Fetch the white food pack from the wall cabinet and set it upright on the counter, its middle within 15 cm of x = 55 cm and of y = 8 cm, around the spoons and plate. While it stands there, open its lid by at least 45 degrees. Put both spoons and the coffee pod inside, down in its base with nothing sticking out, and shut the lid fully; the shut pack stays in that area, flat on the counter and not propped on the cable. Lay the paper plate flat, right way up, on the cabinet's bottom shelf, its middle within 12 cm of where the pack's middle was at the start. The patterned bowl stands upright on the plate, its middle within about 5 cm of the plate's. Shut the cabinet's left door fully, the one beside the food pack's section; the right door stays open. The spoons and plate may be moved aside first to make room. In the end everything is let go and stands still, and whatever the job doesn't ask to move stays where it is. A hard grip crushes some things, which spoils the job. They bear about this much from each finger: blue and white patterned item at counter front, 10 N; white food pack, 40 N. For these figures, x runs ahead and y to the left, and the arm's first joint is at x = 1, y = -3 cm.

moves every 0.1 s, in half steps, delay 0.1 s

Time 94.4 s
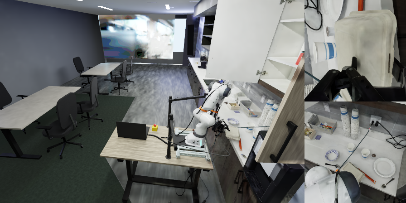C526 R731778595576547455458588520056e670633589

R506526507504496495490
R506520507504498495532
R506518507506498496532
R506516507506496496532
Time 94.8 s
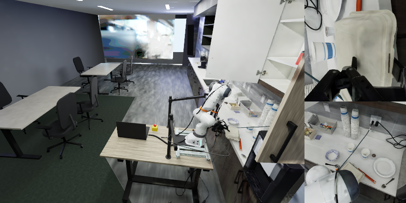C526 R731780595576546455458589520059e671635590

R506514507506496496525
R506512507506496496515
R504510506506496496506
R504510506
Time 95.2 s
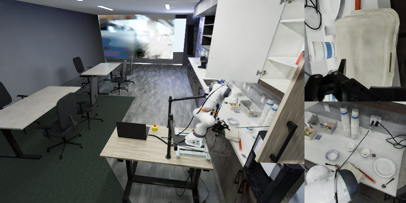C526 R732781595577546456459589520088e672635591

R501506503
R501504503
hold
hold
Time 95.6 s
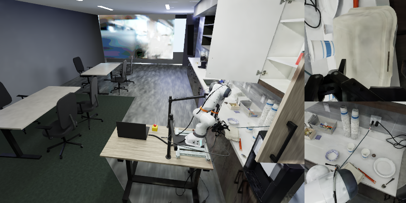C526 R732782596578546457460589521088e672636591

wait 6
R510490487502500505500
R520482476504500510500
R520456478504500510500
R515430480501500507500
R511398483497500501500
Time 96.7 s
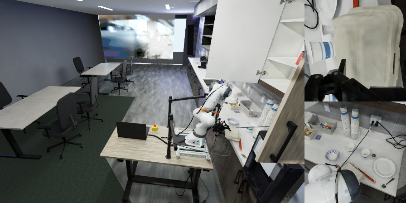C526 R736780594577549458458587524088e670633588

R507378481495498496500
R511366472493500495500
R519362464492500493500
R531366454490502492500
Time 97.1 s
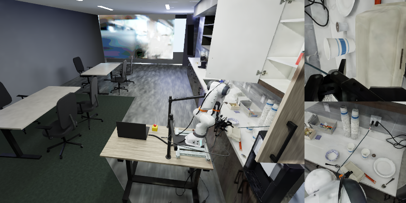C526 R740764594579544458461590522088e660626581

R541376447490502492500
R553392439490502494500
R564404437491502494500
R570424438491500494500
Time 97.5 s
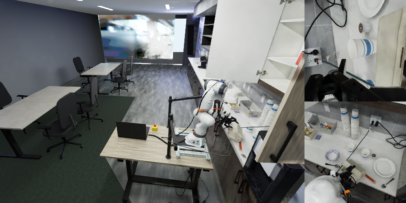C526 R749747587581538456468593519088e651621574

R575440442491500494500
R566458453493498495500
R546470471
R528478483498498506500
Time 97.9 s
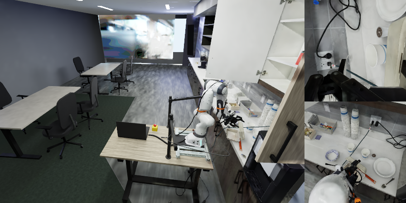C526 R759739580583533455472595517088e648620571

R492486514504498517500
R465488540509498525500
R455486542510500523500
R465490561513500527489
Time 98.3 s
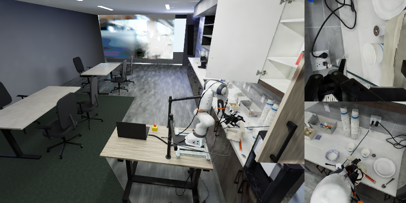C526 R757740583580542457464591521088e646620570

R478500575518500531489
R488506566515500528491
R500510575516500530491
R504518581519500533491
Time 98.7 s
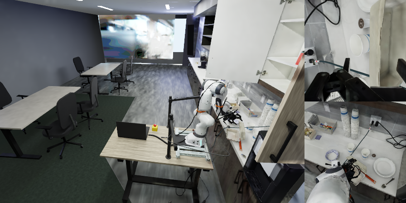C526 R755740593574555461453583529075e643619569

R505520573516500530493
R508524581517498533492
R508532587518498535492
R509530575515498532492
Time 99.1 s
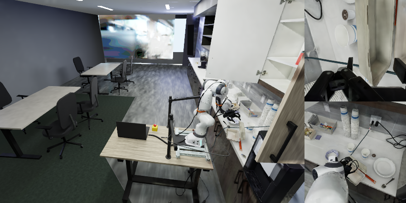C526 R755743604564570467441572538059e646620570

R510532582514494534492
R510538588515490536492
R508532572512492529493
R509534575511488530500
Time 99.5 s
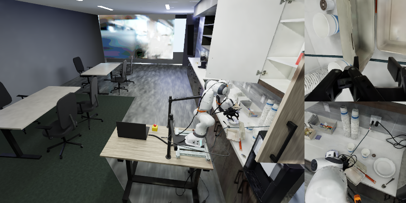C526 R755747614553581474430559542051e651621572

R508540581512484535500
R507546589512476539500
R510548593512472539500
R512552587510466541500
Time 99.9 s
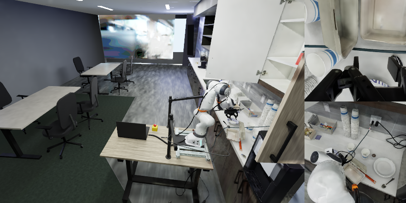C526 R755751623542589481420546539051e657623575

R514556583508462540500
R515556581508460538500
R514558579508460538500
R511542558506470528500
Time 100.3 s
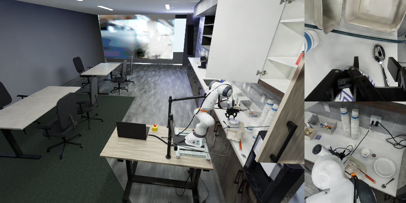C526 R756758635527596491408529525051e666628578

R509538553504472527500
R508532551504474527500
R503528551504474527500
R505520541504482521500
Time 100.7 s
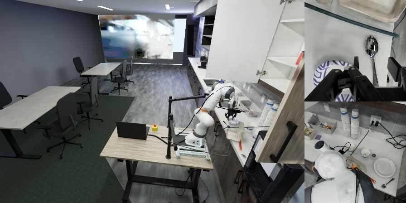C526 R757765642515599495402515511051e675633580

R503518536505484519500
R502516533506484517500
R499514530504486517500
R499512530504486517500
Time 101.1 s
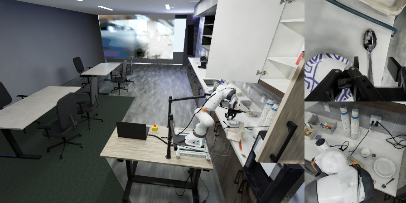C526 R757768646509600497401509504051e679637581

R499510530504488517500
R497510529505488515500
R498508527507488516500
R497506523505490515500
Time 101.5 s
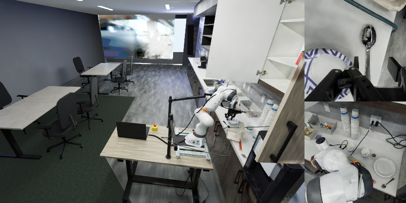C526 R758770648505600497400505499051e682640581

R497502518504494512500
R498498514505496509500
R497496514505496509500
R494496510505496509500
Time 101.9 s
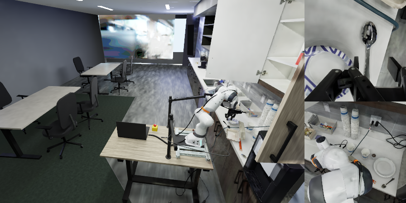C526 R758771649503600497400503497051e684641581

R494496510503498508500
R495496507504498506500
R498498506
hold
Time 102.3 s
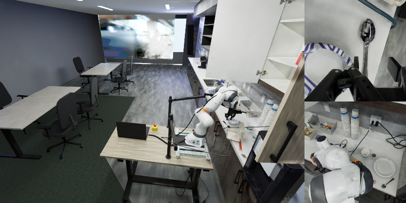C526 R757770651500600499400500496051e685642581

hold
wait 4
R499512497
R497526497
R495554496501502498500
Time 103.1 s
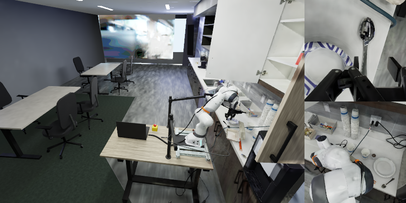C526 R757771651499600500400499496051e686643581

R493578495501504498500
R496592494501506496500
R497600492502506494500
R498588495501504492500
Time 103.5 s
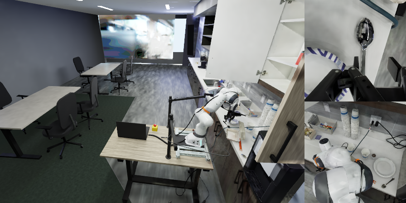C526 R756780650496600501400496497051e689646581

R499572497499504491500
R501548498499504491500
R504530500497504492500
R507520499497502492500
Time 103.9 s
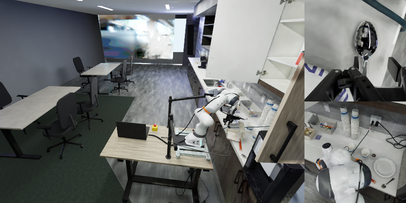C526 R754791650496600502400496498051e693651583

R509516499497502490500
R511512500497502490500
R511510500497502490500
R511508500497504490500
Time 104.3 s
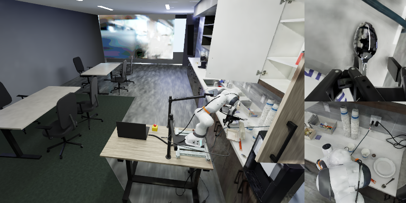C526 R754793650496600502400496497051e693652583

R511506500497504490500
R511506500497504492460
R511506500499502493460
R508504501499502493460
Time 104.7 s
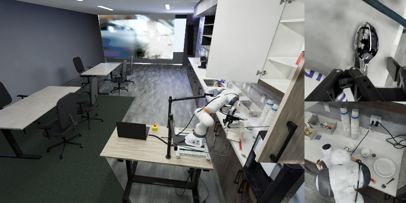C526 R755793650498600502400498498038e693652584

R500506500499502497462
R494506498498500499472
R490508498499500502480
R491508496499500502481
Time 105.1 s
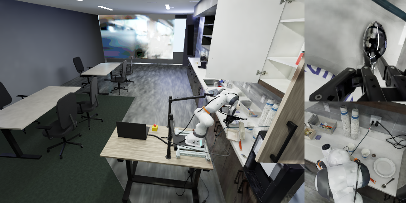C526 R757792650500600501400500499019e693652585

R491508496499500502481
R491508496
R491508496
R491508496
R491508496
R491498496
R491488496
R490462494
R489436491
R486406488
R482382486
R479400483
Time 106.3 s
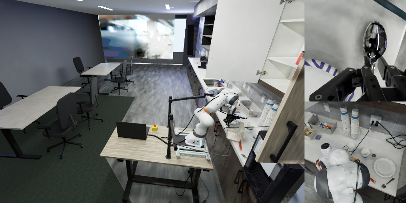C526 R757788651501600501400501499019e692650584

R480426481
R478456480
R479476483500498504490
R480482485501498507490
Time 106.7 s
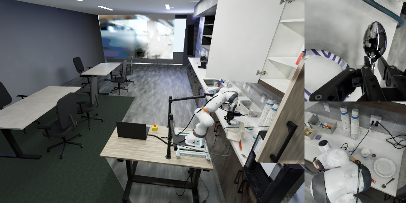C526 R757780650502600500400502500019e687645582

R484480487502498505490
R489478489
R493480491
R495486496
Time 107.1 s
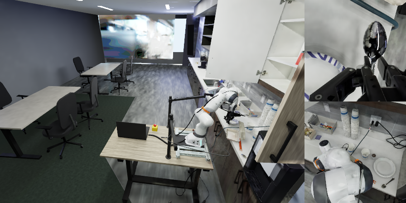C526 R755778649500600501400500500019e687643581

R496494500
hold
R501504503
R503506503
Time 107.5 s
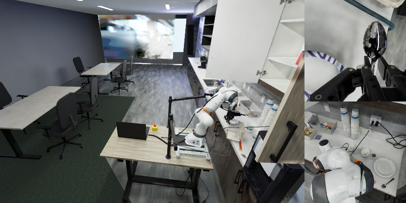C526 R754777649500600501400500499019e685642580

R504504501
R504504501
R504504501
R504504501
R504504501
R504504501
R496502483500506496490
R490500466499512493490
R477496439497522486490
R468488420497530481490
R465480421496528479490
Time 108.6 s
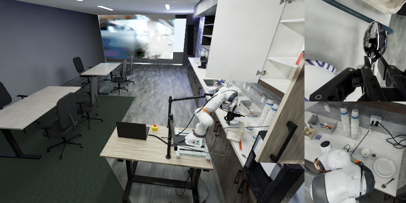C526 R753778644501600501400501504019e684641580

R461474415494528478490
R458472412494528478490
R463474425495524481490
R463476420497524481490
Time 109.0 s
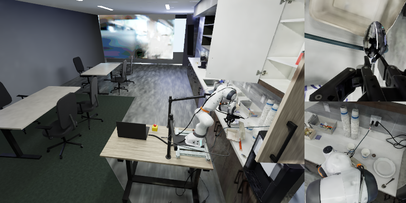C526 R748778631509600497402509519019e677634577

R463478416497526481490
R467480426498522484490
R467482422499522487490
R468484420499522487490
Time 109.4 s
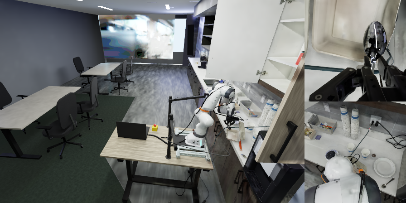C526 R745777620513599495405514528019e672630575

R472484430500518489490
R470486425500518489490
R469486423500520489490
R473486433500518489490
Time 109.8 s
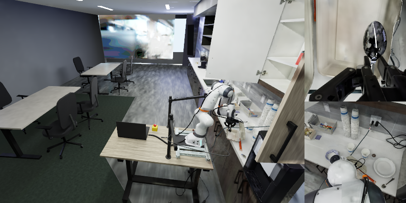C526 R741777607516598492409518537019e667627573

R477496435500516489490
R480506438502516490490
R489530452501512492490
R496548466503510493490
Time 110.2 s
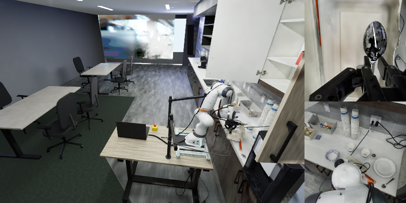C526 R739779596518598489413521544019e666627571

R506562485502506494490
R511572500
R516566509
R521554513
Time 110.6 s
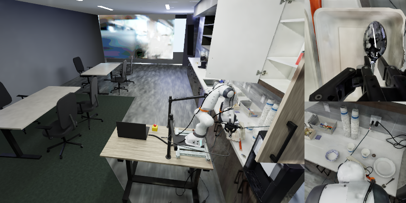C526 R738785592519598489414522546019e671629571

R523536513
R521520513
R517510511501500496514
R513504512501500496512
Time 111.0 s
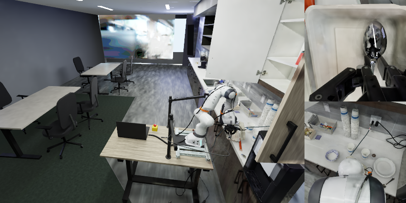C526 R739791592519598489414522546019e676633574

R511502511501500496512
R509502510501500496505
R507502509
R504504506
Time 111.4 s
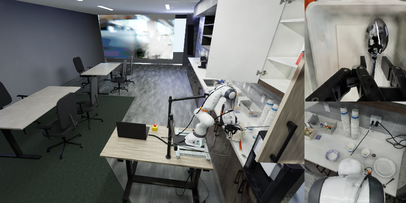C526 R740791593520597490414523546031e676633574

R503504503
hold
hold
hold
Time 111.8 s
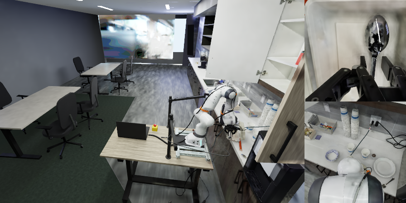C526 R740791594520597490414523546031e676633574

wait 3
R497480501
R495462502
R488430504
R480400501
R460396482500506500500
R441400463503514499500
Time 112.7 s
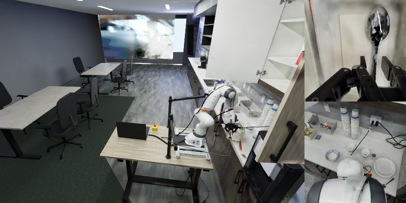C526 R742783597521597492416523549031e671630572

R421428438506524496505
R411452421510534496505
R410470412514542493507
R415478412516546492500
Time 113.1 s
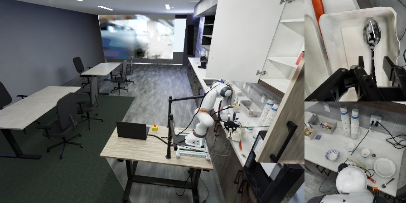C526 R736776591523597492423523559036e662624567

R429482413516548492500
R444482415515550491500
R465480417512550492500
R480478416512552492500
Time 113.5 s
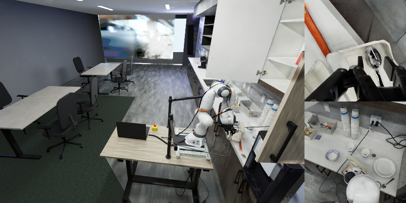C526 R728776576525597494442520579038e656622561

R495478416511552494500
R501480416509552495500
R504480415509552495500
R506480416509554495500
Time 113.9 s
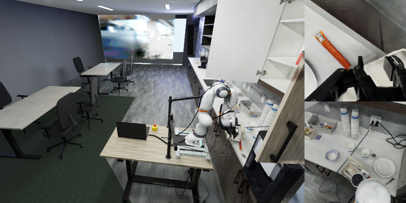C526 R729775565526596492462518591038e655621558

R510480416510554496500
R512482416510554496500
R515482415508552497500
R515484415508550497500
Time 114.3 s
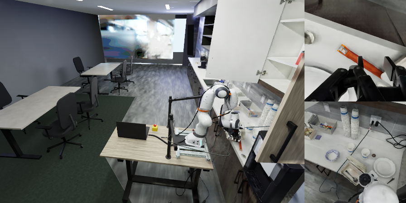C526 R732773551525596489493513599038e654621556

R514484413508550497500
R513488410507548499500
R511490409506548500500
R511494409506548500500
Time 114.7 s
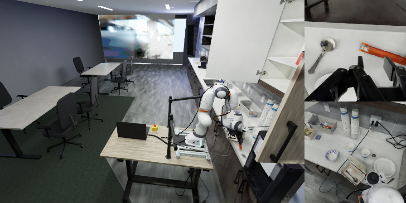C526 R736771539525596487521508597038e654621554

R511496409506548502500
R511498409506548502500
R503500434505532504500
R502502441505528504500
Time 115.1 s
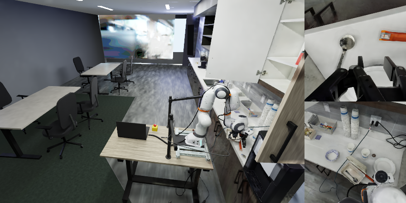C526 R739769526523596485545504589038e656622553

R500502446505526504500
R501502451504526506500
R497502464502518505500
R497502471502516505500
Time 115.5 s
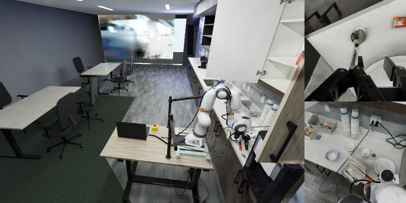C526 R741769519522596483556502583038e657623552

R494502476504516506500
R494502476504516506500
R496502479505516504500
R495502481505514504500
